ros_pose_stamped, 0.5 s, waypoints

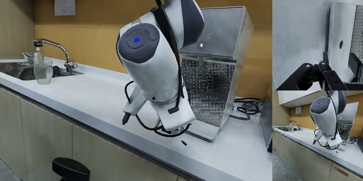R 539 -377 56, 76 -7 -64, 64 -6 76, 36. Camera 58 -500 268, 82 51 -27, 55 -83 9
pose: {position: {x: 0.5391, y: -0.3766, z: 0.0557}, orientation: {x: 0.669, y: 0.612, z: 0.284, w: 0.312}}
gripper: {position: 0.0356}

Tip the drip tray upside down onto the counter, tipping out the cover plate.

pose: {position: {x: 0.5457, y: -0.3756, z: 0.0467}, orientation: {x: 0.668, y: 0.613, z: 0.285, w: 0.311}}
gripper: {position: 0.0361}
